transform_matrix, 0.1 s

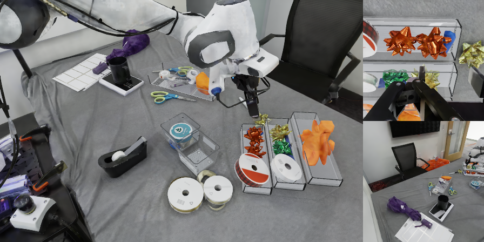R 763 -373 124, 22 -18 -96, 70 71 2, 63. Camera 269 -721 619, 40 62 -67, 81 -58 -6
matrix: -0.680 0.699 0.222 0.763 0.675 0.715 -0.185 -0.373 -0.287 0.024 -0.957 0.124; gripper: 0.063

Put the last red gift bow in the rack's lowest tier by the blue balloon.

matrix: -0.687 0.699 0.196 0.744 0.674 0.715 -0.188 -0.368 -0.271 0.003 -0.963 0.124
